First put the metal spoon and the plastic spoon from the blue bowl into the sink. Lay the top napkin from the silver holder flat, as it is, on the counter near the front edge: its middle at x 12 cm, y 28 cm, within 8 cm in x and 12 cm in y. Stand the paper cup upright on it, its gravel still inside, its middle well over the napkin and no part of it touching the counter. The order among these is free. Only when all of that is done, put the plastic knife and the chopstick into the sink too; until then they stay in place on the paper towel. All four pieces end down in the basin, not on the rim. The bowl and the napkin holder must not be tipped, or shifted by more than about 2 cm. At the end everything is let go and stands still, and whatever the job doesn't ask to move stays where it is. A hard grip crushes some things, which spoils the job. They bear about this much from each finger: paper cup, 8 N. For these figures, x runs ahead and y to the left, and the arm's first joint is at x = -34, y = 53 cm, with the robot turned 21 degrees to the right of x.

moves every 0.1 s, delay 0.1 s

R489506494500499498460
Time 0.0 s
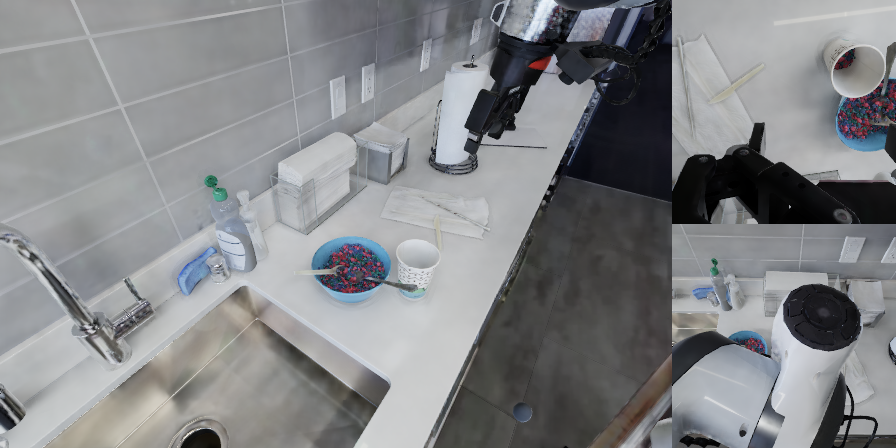C539 R561570382487599506428495431088e633484278

R479513489500498495460
R469519484500497492460
R465523482501497490460
R464524484501496489466
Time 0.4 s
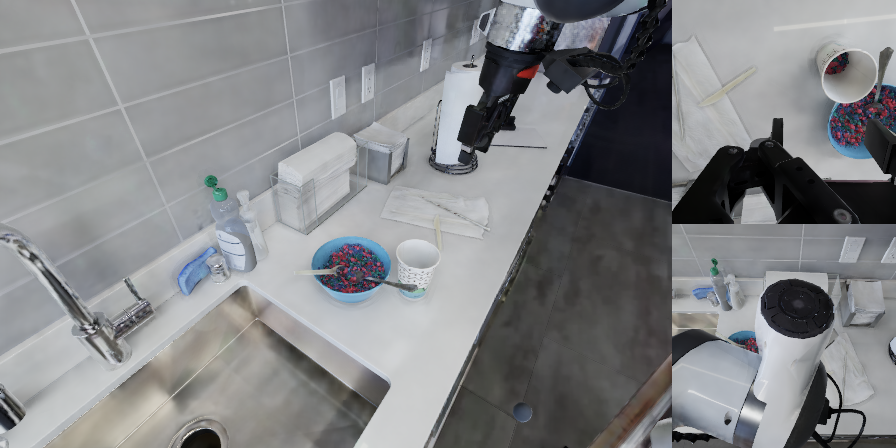C539 R556574378490599505430497429058e631484280

R465523487502496488477
R466523490502496487487
R465522491502496486500
R466523491501496485500
